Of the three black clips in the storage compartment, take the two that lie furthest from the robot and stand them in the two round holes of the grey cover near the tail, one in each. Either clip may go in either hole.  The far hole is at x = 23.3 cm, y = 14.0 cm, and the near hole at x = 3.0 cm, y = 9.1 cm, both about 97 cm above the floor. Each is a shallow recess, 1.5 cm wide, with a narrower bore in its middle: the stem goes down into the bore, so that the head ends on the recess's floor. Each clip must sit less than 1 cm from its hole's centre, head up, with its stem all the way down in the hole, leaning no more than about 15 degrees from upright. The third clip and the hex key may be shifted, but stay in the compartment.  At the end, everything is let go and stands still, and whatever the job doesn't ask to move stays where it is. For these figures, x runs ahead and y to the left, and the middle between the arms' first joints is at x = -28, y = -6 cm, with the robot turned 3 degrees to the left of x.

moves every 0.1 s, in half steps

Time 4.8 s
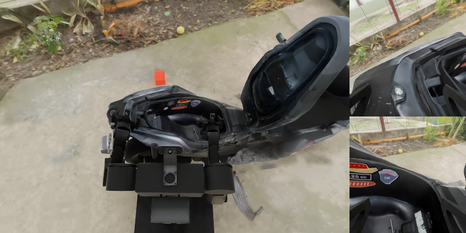C563 R550795408501534594600498499099e561809291 L432753393501536593595529488099e400799311

R498500502e500500502
R488498506502498508500e500500506
R484498514504498516500e504500512
R480498522504498522500e508498522
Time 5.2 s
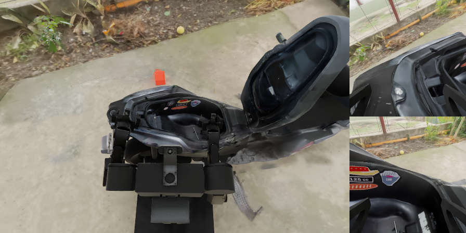C563 R550795409499533595600506499099e562808292 L432753393501536593595529488099e400799311

R474496532504496524500e514498532
R468498536504496528500e514496538
R468504540502498534500e516494542
R466512542500498536500e518492544
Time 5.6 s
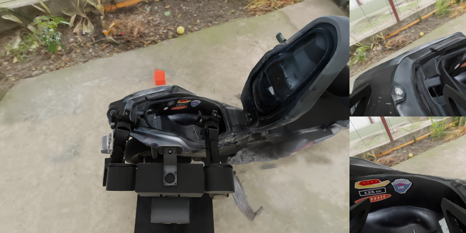C563 R545795416492528595595530500099e564808299 L432753393501536593595529488099e400799311

R468518544496500536500e520490548
R470528544490502538500e522488552
R470534544488504538500e522486554
R472544540482506536500e522484556
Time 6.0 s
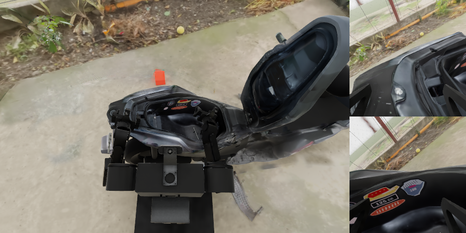C563 R541800424487531594582557493099e568805308 L432753393501536593595529488099e400799311

R472556536476506534500e522482556
R474564532474508530500e522480556
R478570526468510526500e524478556
R480576516464508522500e522476554
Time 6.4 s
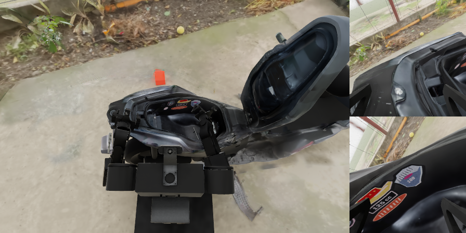C563 R537813429484546587564572473099e572802319 L432753393501536593595529488099e400799311

R484576508464508518500e522474552
R490580498462510514500e522474550
R494580490460510508500e520472548
R496574484460508504500e518472546
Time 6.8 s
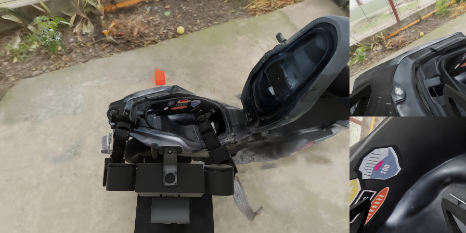C563 R535828428484567573552568449099e576797328 L432753393501536593595529488099e400799311

R498564478460508502500e516472544
R504558474462508500500e516474538
R506550474468504500500e514476532
R510542472470504498500e514478528
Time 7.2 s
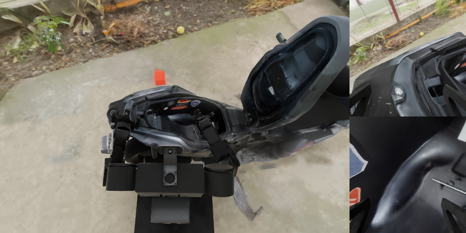C563 R535839422485583554547554430099e579792334 L432753393501536593595529488099e400799311

R512536470474504496500e512480524
R508524478480502496500e508482520
R504518482484500496500e506486516
R502510492490500496500e502490512
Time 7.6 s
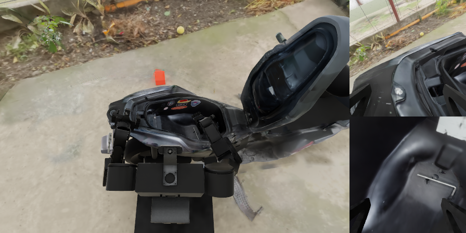C563 R537844418488589543546544422099e581789338 L432753393501536593595529488099e400799311

R500504496e502494506
hold
R496502498
hold
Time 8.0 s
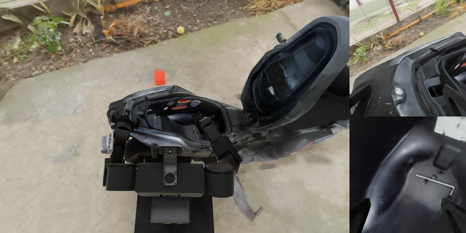C563 R537844418489590543546543422099e581789338 L432753393501536593595529488099e400799311

hold
hold
hold
hold
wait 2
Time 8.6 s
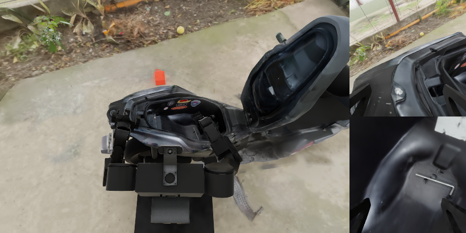C563 R537844418489590542546542422099e581788340 L432753393501536593595529488099e400799311

R494508500496486492470
R486516500490474484470
R492518504490470476460
R494520506490470476471
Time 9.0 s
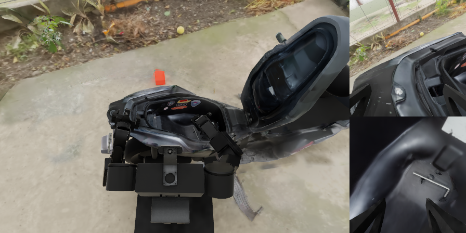C563 R534847418491593535563532429048e580782347 L432753393501536593595529488099e400799311

R500526500488470478470
R504526500488470478486
R506524502490468478495
R504522502490468480500
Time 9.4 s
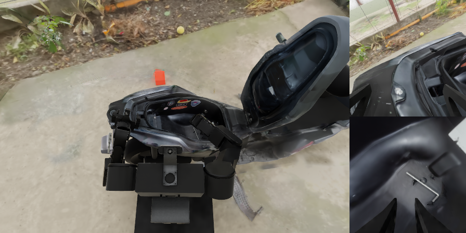C563 R533851418498597525580517443025e578774357 L432753393501536593595529488099e400799311

R506524500490466482500
R506524500490464484500
R512524500490466484500
R514522500490466486500
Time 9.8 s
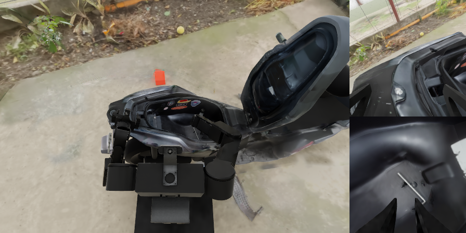C563 R536856418502598518593504464025e576767364 L432753393501536593595529488099e400799311

R514524498488464490500
R514524498488462490500
R524528498490464492500
R524530498490464494500
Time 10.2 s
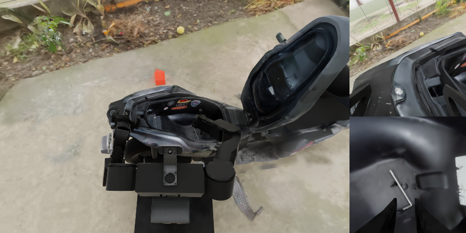C563 R540861417502599510599499490025e574764367 L432753393501536593595529488099e400799311

R522542498490472494500
R518546502494482496500
R506544502496488496500
R498540494494490498500
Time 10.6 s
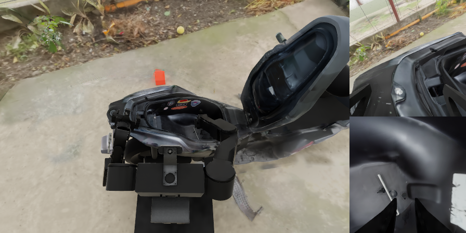C563 R544867419503600508600497502025e570764368 L432753393501536593595529488099e400799311

R494540486494494498500
R494536488
R490530490
R486526488
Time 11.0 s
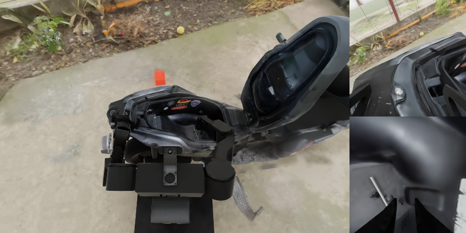C563 R545872419504600506600496503025e565767368 L432753393501536593595529488099e400799311

R486522488
R486522488
R484524490
R482524488
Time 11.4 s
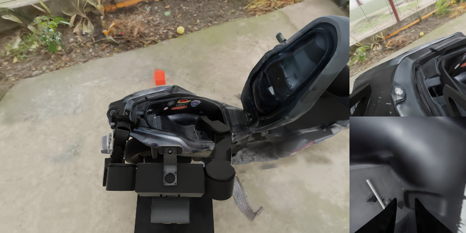C563 R545874419504600506600495503025e563768368 L432753393501536593595529488099e400799311

R484518488
R486512488
R486510490
R484510490
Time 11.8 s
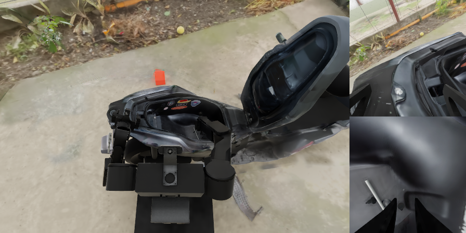C563 R545875418505600506600495503025e562769368 L432753393501536593595529488099e400799311

R484510490
R482510490
R482508490
R490504494
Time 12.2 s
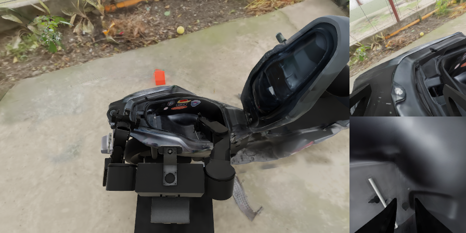C563 R543876417504600505600496504025e561770367 L432753393501536593595529488099e400799311

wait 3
R498502498
R496502496
R494508492
R492510490
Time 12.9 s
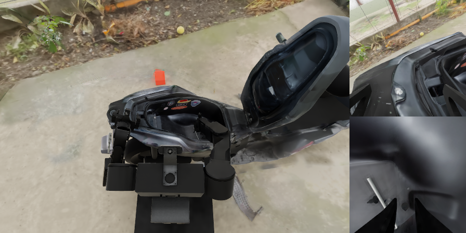C563 R544877416505600505600495504025e561770367 L432753393501536593595529488099e400799311

R492508490
R494508490
R494508492
R494508492
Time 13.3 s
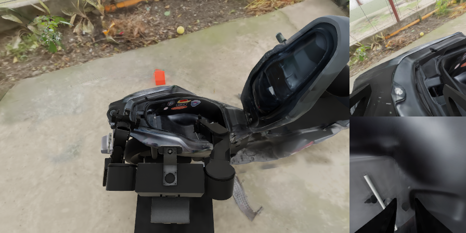C563 R544879415505600505600495504025e561771366 L432753393501536593595529488099e400799311

R496504494
R496500500
R496498502
R496498502
R496500502
R496498502
R496498502
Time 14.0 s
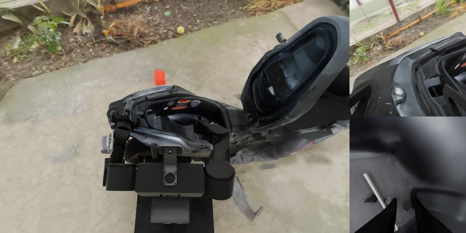C563 R543879414505600505600495504025e560772366 L432753393501536593595529488099e400799311

R498500502
R498500502
R498500500500500500492
R502502500500500500492
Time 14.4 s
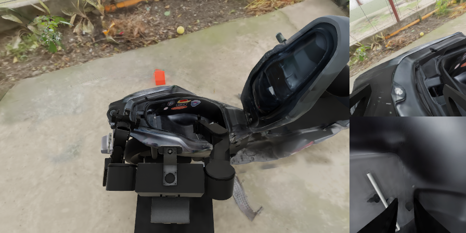C563 R542879414504600505600496505019e560772366 L432753393501536593595529488099e400799311

R504504500500500500486
R506502500500500500492
R506502498
R504502498
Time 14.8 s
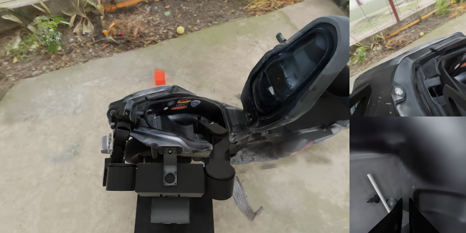C563 R542879414504600505600496505008e560772366 L432753393501536593595529488099e400799311

R504502498
R506502498
R504502498
R504502498
R504502498
R504502498
hold
R500502498500486496512
R500502498498472494512
R500502496498468492508
R504500498498468490500
